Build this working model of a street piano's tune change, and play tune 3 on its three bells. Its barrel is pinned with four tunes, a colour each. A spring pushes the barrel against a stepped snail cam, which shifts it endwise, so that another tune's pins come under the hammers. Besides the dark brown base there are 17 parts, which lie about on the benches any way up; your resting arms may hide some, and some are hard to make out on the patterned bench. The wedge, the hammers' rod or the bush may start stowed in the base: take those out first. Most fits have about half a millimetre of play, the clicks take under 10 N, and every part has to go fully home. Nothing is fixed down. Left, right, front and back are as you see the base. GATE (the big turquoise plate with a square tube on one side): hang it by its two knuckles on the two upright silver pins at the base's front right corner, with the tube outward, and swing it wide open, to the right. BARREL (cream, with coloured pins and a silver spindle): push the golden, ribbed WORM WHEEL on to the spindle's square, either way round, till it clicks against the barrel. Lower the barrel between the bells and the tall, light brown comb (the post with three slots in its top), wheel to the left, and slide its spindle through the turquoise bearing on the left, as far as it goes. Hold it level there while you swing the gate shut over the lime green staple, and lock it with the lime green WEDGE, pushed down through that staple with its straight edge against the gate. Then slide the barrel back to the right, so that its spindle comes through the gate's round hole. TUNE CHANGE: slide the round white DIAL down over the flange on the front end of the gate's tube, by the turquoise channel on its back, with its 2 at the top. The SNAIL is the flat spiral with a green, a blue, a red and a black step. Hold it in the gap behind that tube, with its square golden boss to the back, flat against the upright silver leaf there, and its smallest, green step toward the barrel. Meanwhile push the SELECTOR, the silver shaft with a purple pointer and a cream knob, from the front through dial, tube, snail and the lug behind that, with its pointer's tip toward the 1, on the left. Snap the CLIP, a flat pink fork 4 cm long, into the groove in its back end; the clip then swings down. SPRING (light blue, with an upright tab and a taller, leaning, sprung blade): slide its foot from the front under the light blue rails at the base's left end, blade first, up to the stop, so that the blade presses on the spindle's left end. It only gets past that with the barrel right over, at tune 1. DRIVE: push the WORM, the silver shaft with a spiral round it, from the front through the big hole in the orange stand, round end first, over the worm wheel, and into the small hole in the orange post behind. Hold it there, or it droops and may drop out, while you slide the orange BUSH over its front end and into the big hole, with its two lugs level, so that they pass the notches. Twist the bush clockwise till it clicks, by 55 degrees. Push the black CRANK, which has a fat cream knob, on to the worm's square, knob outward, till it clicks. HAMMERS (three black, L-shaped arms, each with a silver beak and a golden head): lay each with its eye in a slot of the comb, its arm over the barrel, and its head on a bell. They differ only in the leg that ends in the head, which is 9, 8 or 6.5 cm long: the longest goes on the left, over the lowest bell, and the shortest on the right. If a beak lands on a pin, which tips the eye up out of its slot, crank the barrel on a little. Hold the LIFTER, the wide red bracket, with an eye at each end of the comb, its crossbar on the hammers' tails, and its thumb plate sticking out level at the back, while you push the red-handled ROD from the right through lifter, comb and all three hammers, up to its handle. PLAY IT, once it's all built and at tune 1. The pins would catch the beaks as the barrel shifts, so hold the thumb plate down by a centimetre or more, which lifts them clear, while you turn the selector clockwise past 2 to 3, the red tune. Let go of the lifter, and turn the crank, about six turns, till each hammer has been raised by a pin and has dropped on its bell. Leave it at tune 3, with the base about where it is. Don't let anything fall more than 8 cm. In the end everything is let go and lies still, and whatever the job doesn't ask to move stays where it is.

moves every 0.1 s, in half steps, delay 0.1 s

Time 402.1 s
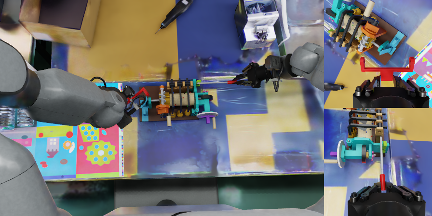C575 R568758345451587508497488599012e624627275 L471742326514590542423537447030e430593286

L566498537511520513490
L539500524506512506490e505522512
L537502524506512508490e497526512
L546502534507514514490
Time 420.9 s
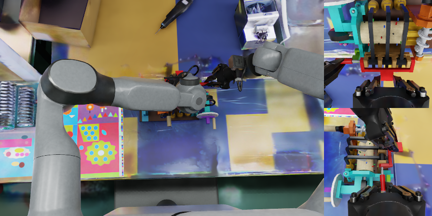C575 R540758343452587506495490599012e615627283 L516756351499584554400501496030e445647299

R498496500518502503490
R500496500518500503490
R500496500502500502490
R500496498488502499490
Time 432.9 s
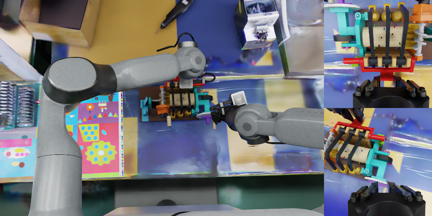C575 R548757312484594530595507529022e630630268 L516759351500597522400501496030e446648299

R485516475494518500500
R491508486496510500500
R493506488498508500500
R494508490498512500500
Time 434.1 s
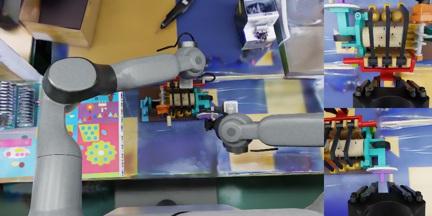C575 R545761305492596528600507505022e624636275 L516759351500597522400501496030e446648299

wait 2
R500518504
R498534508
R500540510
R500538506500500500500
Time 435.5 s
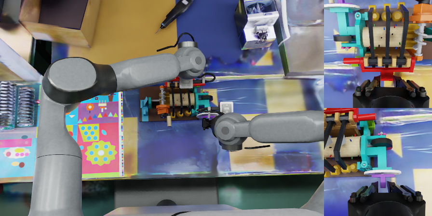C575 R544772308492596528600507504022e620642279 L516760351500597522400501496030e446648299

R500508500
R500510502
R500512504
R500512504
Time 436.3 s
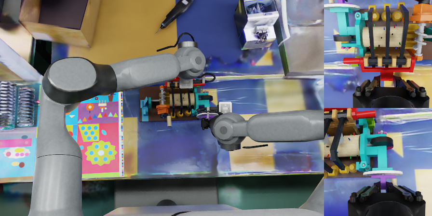C575 R544775309492596528600507504012e619643280 L516760351500597522400501496030e446648299

R500502500500500500489
R500502500500500500489
R500502500500500500489
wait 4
R496500500499500518490
R494500502498500534490
R494498502498502540490
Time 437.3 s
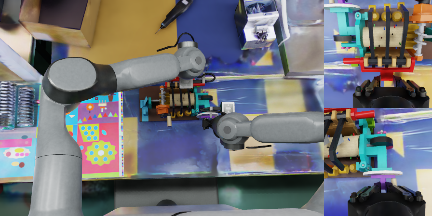C575 R544775309484595528599515504012e622643276 L516760351500597522400501496030e446648299

R494498500498502538490
R494498500500500538490
R496498500500500538490
R496498500498502538490
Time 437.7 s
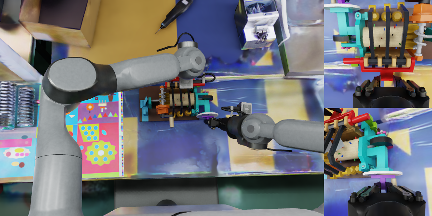C575 R542775309459587527591542504012e632643264 L516760351500597522400501496030e446648299

R496498500498502538490
R496496500498500538490
R496496500498500538490
R496496500498500536490
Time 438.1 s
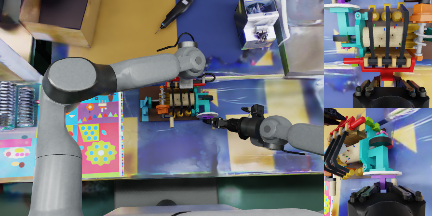C575 R541774309436572526575566504013e636645258 L516760351500597522400501496030e446648299

R496496500498500536490
R496496500498500536490
R496496500498500538490
R496496500498500538490
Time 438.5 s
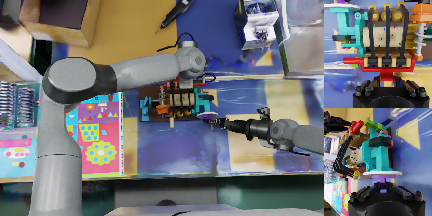C575 R540773309419553525555583503013e634651259 L516760351500597522400501496030e446648299

R496496500498500538490
R496498500499500522490
hold
hold
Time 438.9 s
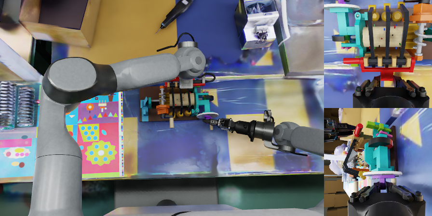C575 R539772309410536524538593502014e631658261 L516760351500597522400501496030e446648299

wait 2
R500504500501500484490
R500506500501500468490
R502506500504500462490
R502506500504500462490
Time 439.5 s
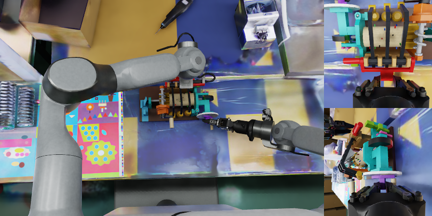C575 R540772309416548525550586502014e633654259 L516760351500597522400501496030e446648299

R500504500501500478490
R500500500500500494490
R498500500499500512490
R496498500499500524490
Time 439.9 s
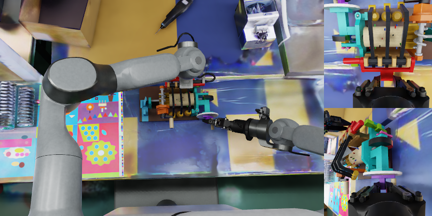C575 R540773309422557525559580503014e635650258 L516760351500597522400501496030e446648299

R496498500499500528490
R496498498499500528490
R496498500499500530490
R496498500499500530490
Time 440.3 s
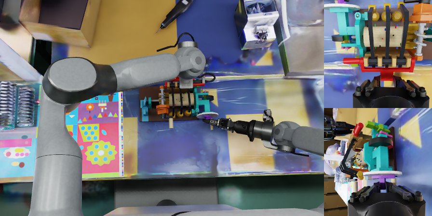C575 R540772309412540525542591502014e632657260 L516760351500597522400501496030e446648299

R496498500499500530490
R496498500499500530490
R496500500499500516490
R496502500
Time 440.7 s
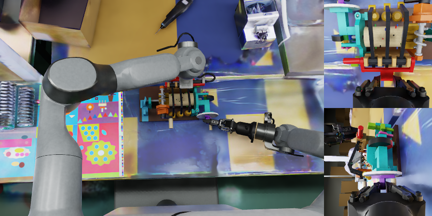C575 R539771309406522525523597501014e627666263 L516760351500597522400501496030e446648299

hold
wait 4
R498504500501500486490
R498506500501500472490
R500506500502500466490
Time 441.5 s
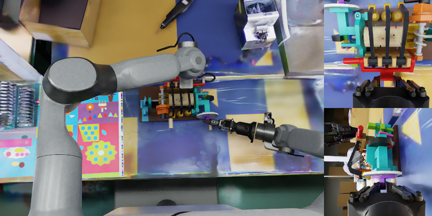C575 R539771309407527525528596501014e628664262 L516760351500597522400501496030e446648299

R500506500502500464490
R500504500501500478490
R500500500500500494490
R496500498500498510490
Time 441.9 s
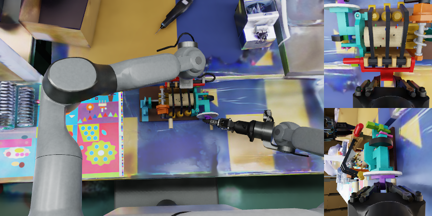C575 R539772309413542525544590502013e632657260 L516760351500597522400501496030e446648299

R498494498499498528490
R498498498498500536490
R496498498498500536490
R496498498498500536490
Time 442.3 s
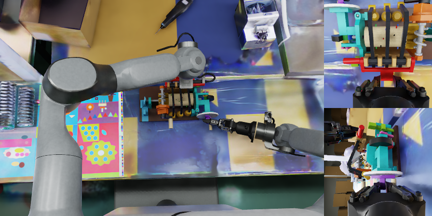C575 R539771309406524525526597502013e627665263 L516760351500597522400501496030e446648299

R496498500498500538490
R496500500499500522490
R496502498500500506490
hold
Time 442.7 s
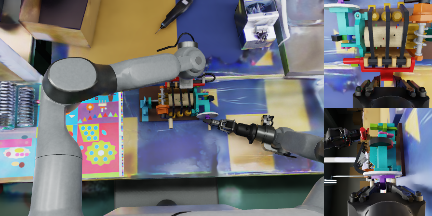C575 R539770309403506525506600501014e620677264 L516760351500597522400501496030e446648299

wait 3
R498502500501500486490
R500504500501500472490
R502502500499500468490
R502502500499500468490
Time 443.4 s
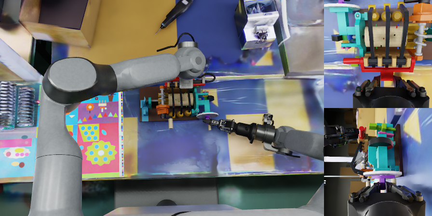C575 R539771309405517525518598501014e624670263 L516760351500597522400501496030e446648299

R502500500501500480490
R500498500500500494490
R500496498499498514490
R500492498499498528490
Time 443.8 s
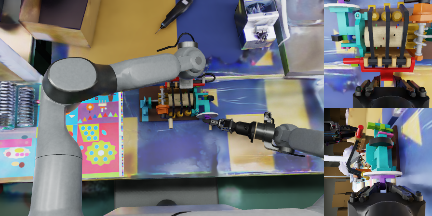C575 R539771309407526525528596501014e627665262 L516760351500597522400501496030e446648299

R498496500499500532490
R498496500499500532490
R498500500499500518490
Re497518488
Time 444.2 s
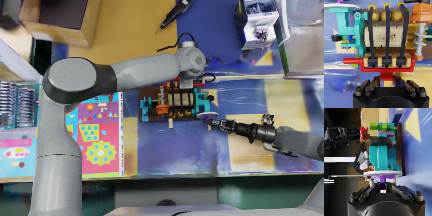C575 R539770309403507524507600500014e621676264 L516760351500597522400501496030e446648299

Re507504488
hold
hold
hold
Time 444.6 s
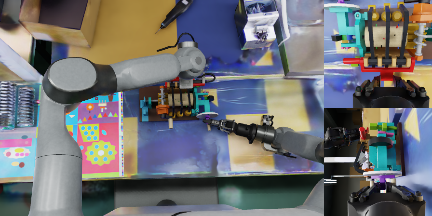C575 R539770309403506524506600500014e621677262 L516760351500597522400501496030e446648299

R500500500500500490490
R498502498501500480490
R500502500501500474490
R500502500501500474490
R500500498501500486490
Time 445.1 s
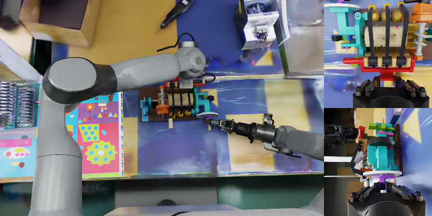C575 R539771309405519525520598501013e625670262 L516760351500597522400501496030e446648299

hold
R500496498500498510490
R498494498499498520490
R498498500499500526490
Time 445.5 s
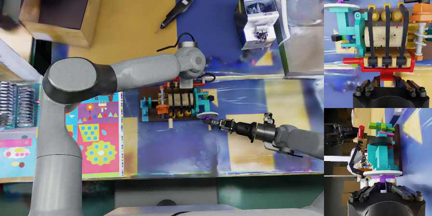C575 R539770309405519524520598501013e626669261 L516760351500597522400501496030e446648299

R498498498499500526490
R498500498499500514490e482538489
Re499516488
hold
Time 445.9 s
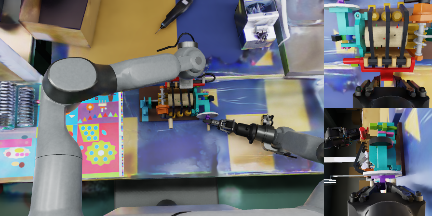C575 R539770309403506524507600500013e621678262 L516760351500597522400501496030e446648299

hold
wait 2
R498500500500500500514
R498500500500500500513
R500500500500500500511
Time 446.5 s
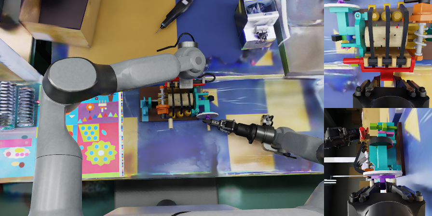C575 R539769309403506524506600500018e621678261 L516760351500597522400501496030e446648299

hold
R502504500
R502504500
R502504500
R516504497
R528502493
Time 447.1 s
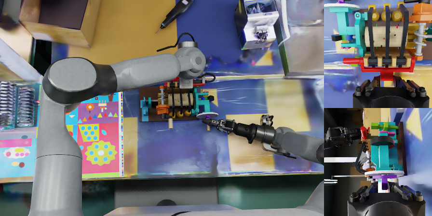C575 R538769309403505524506600500023e622678261 L516760351500597522400501496030e446648299

R541502490500500492500
R547500490501502486500
R534492498503502476500e553438470
R520488501504502466500e562420465
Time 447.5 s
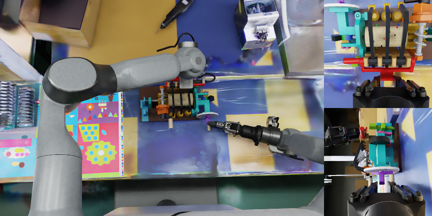C575 R544770306404513523514599500025e626673259 L516760351500597522400501496030e446648299

R516482507504502462500
R516480507504502464500
R510476508504502464500
R506478506504502464500
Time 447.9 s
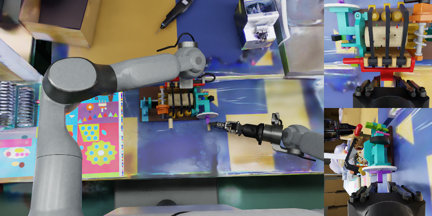C575 R546771305411540523541591501025e636658252 L516760351500597522400501496030e446648299

R502476508506502466500
R500480506504502466500
R496480506504502466500
R494478506504500464500
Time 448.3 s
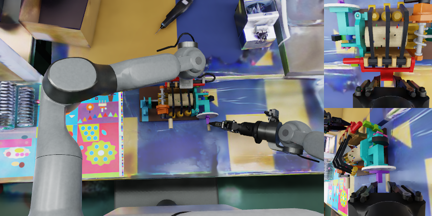C575 R547770305426563525565576502025e641648246 L516760351500597522400501496030e446648299

R492478508504500464500
R490478508506500466500
R488482505503500468500
R486486503502500466500
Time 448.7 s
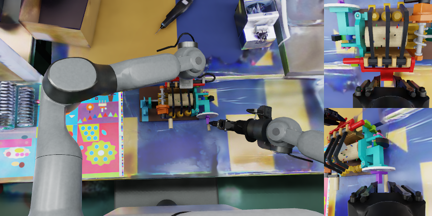C575 R548769306447581526584554503025e642645246 L516760351500597522400501496030e446648299

R480486505504498466500
R476486503504496466500
R478490501502498466500
R476490501502498466500
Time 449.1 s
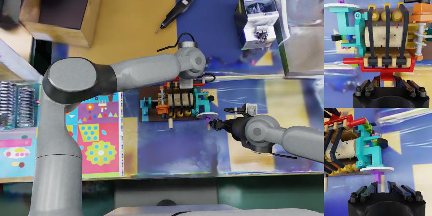C575 R548768306473592527596528502025e637646255 L516760351500597522400501496030e446648299

R474492501502496466500
R472492501502496466500
R474494501504496466500
R474496501502496466500
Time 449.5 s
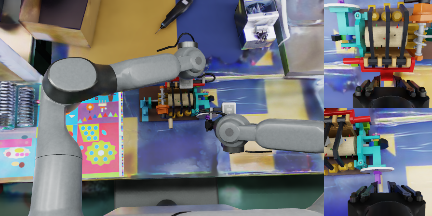C575 R547767306499596528600500502025e626649271 L516760351500597522400501496030e446648299

R480500501501496480500
R480500503
hold
hold
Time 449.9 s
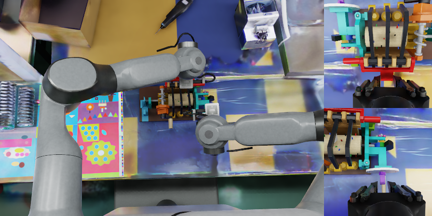C575 R544766306510595529599488504025e616652281 L516760351500597522400501496030e446648299

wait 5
R502512502
R502524506498500502500
R504526506
R504520506
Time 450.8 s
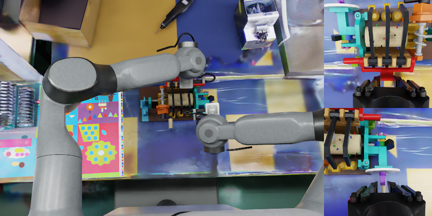C575 R545769307509595529599489504025e615653281 L516760351500597522400501496030e446648299

R502518504
R502518506
R502510504e492496508
R502510502e492496508
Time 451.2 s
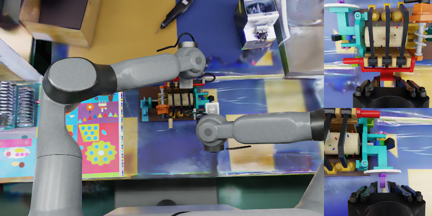C575 R545773308509595528599489504025e615654281 L516760351500597522400501496030e446648299

R502508506
R502508508
R500504504
R500506502
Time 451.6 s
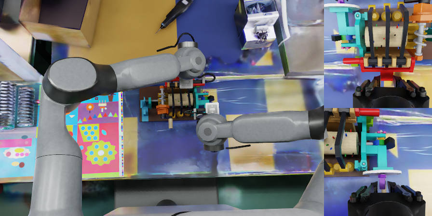C575 R545775309509595528599489504025e614654282 L516760351500597522400501496030e446648299

R500508502
R502510504
R500510504
R500506502500500498474
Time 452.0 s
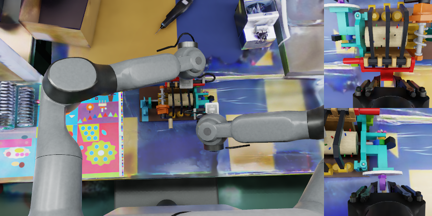C575 R546776309509595528599489504025e613655282 L516760351500597522400501496030e446648299

R500502500500500500474
R500498500500500500485
R500498500500500500489
R500498500500500500489
